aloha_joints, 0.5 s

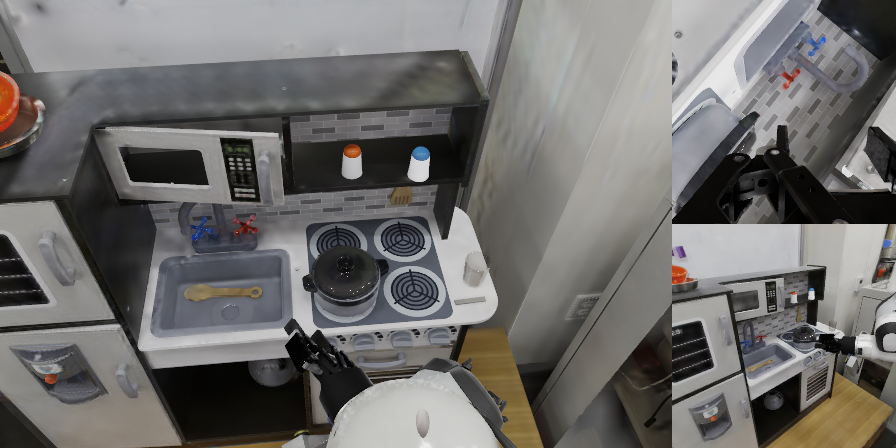R joints -13 12 -2 -146 141 117 -114, 598 -36 111, 93 33 -16, -7 61 79, 60. Camera 142 0 858, 66 -13 -74, -18 -98 0
[-0.229, 0.212, -0.041, -2.542, 2.462, 2.044, -1.992, 0.68]

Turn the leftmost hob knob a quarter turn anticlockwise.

[-0.249, 0.494, -0.016, -2.534, 2.719, 1.747, -2.012, 0.67]
